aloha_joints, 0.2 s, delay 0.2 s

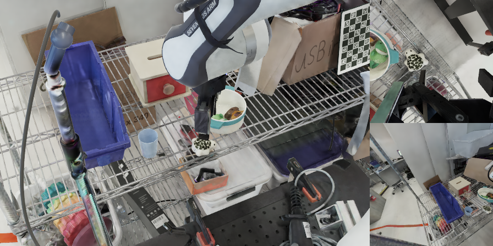R joints 4 10 3 -138 -2 144 -47, 476 58 162, -7 -1 -100, -81 58 5, 78. Camera -109 351 856, 64 -26 -73, -38 -93 0
[0.068, 0.182, 0.051, -2.409, -0.030, 2.517, -0.812, 0.89]

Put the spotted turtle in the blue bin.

[-0.029, 0.474, 0.077, -2.230, -0.111, 2.691, -1.309, 0.88]
